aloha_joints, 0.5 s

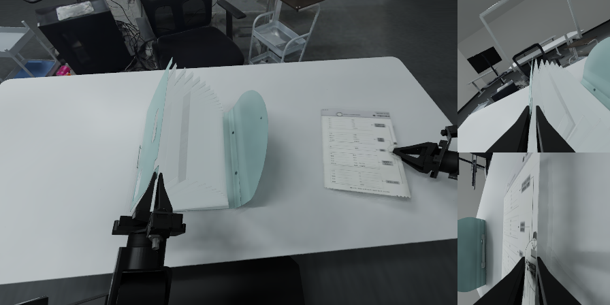R joints -8 41 -6 -51 -94 28 69, 513 -468 35, 57 64 -52, -9 -58 -81, 13. L joints -5 -38 -71 122 -56 65 -55, 358 153 212, 100 2 5, 4 -88 -46, 7. Torso joints 40. Base. Camera 217 26 547, 50 0 -86, 0 -100 0
[-0.083, -0.656, -1.244, 2.124, -0.971, 1.130, -0.964, 0.07, -0.134, 0.718, -0.112, -0.882, -1.643, 0.483, 1.204, 0.13, 0.040, 0.000, 0.000, 0.000]

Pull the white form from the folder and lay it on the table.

[-0.083, -0.656, -1.244, 2.124, -0.971, 1.130, -0.964, 0.03, -0.128, 0.710, -0.101, -0.866, -1.634, 0.488, 1.206, 0.14, 0.040, 0.000, 0.000, 0.000]
